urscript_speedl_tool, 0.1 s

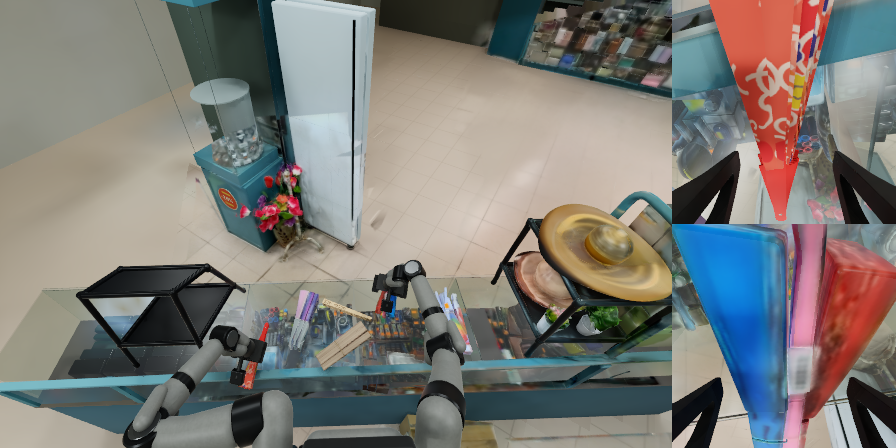R 198 1119 663, 6 98 18, -97 1 26, 84. L -306 1137 433, 3 98 21, -98 -1 19, 64. Camera 1166, -1 73 68, 100 1 0

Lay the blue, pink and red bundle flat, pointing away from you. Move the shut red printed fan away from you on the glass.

speedl(in_tool([0.005, 0.002, 0.021, 0.00, 0.00, 0.00]), a=5) # right
rq_move(12) # right
speedl(in_tool([0.001, 0.003, 0.016, 0.00, 0.00, 0.00]), a=5) # left
rq_move(71) # left
